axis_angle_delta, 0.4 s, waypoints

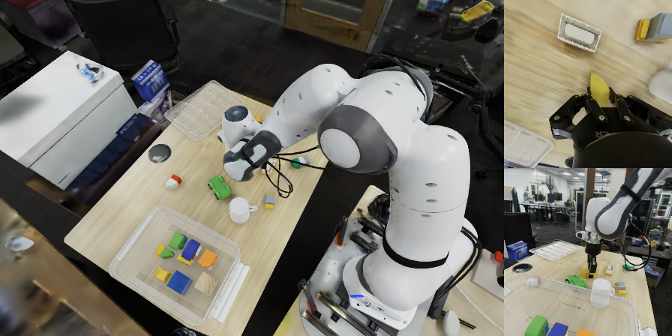R 552 -71 21, 0 0 -100, -53 85 0, 43. Camera 203 311 939, 31 -40 -86, -79 -61 0

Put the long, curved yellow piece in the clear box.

position: -0.7 0.5 3.0; rotation: 0.43 -0.05 -0.90 0.2; gripper: 0.4
